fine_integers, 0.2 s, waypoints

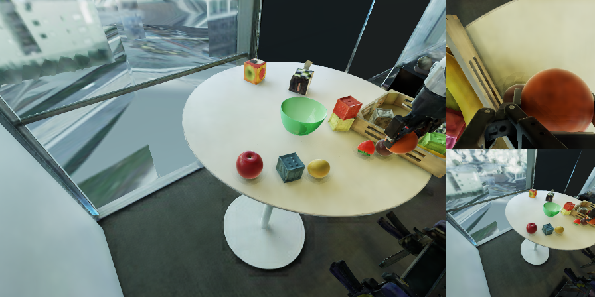R 399 -201 93, 3 0 -100, 36 93 1, 67. Camera 312 441 511, 59 -39 -71, -56 -83 -1
39891,-20057,9331,5738,30591,101,6659

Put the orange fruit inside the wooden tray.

43508,-28152,11852,6466,30757,8,2595
